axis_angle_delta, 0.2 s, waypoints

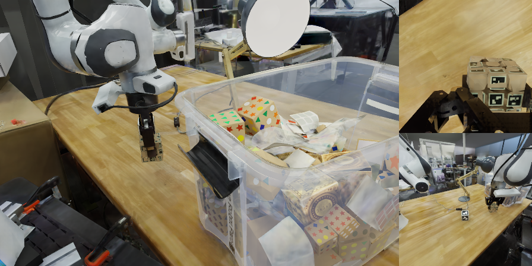R 396 -24 78, 0 0 -100, 71 70 0, 57. Camera -18 -467 441, 72 49 -49, 54 -84 -5

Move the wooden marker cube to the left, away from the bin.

position: 0.0 1.3 0.4; rotation: 0.06 -0.90 0.43 0.2; gripper: 1.7
